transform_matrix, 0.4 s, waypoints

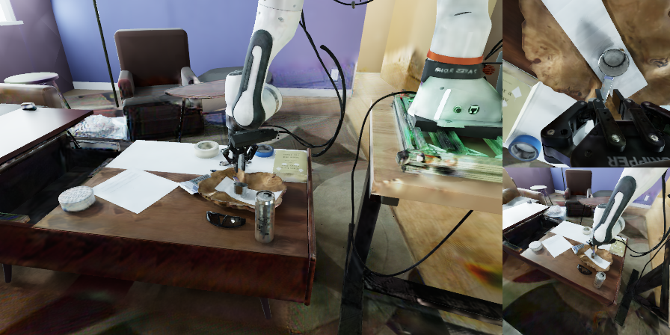R 561 18 96, 4 -7 -100, 72 70 -2, 24. Camera 198 890 621, 30 -82 -48, -94 -34 0
matrix: -0.697 0.716 0.042 0.561 0.713 0.698 -0.067 0.018 -0.077 -0.017 -0.997 0.096; gripper: 0.024

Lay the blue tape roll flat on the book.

matrix: -0.451 0.892 0.035 0.545 0.889 0.452 -0.075 -0.171 -0.083 -0.003 -0.997 0.094
